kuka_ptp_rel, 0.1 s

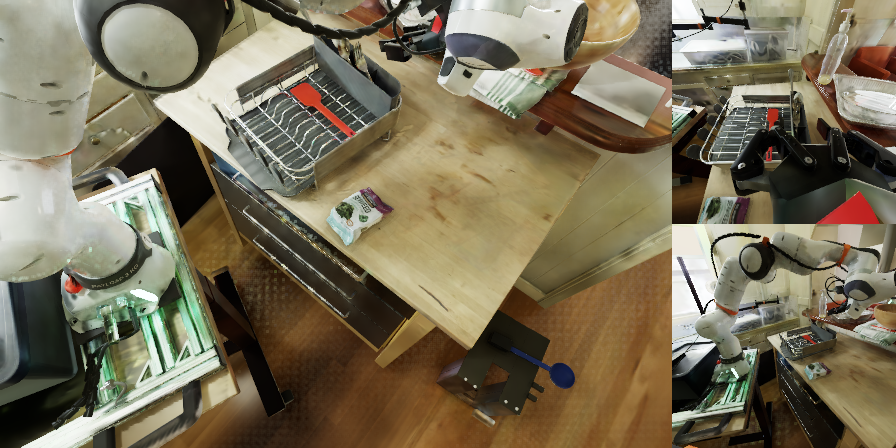R joints -5 36 -8 -80 57 84 54, 654 101 305, -17 85 -50, 98 20 0, 59. Camera 242 -420 777, 22 40 -89, 88 -47 0

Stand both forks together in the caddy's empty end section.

PTP_REL {A1 -0.05, A2 -0.05, A3 0.07, A4 -0.06, A5 -0.04, A6 0.03, A7 0.01}
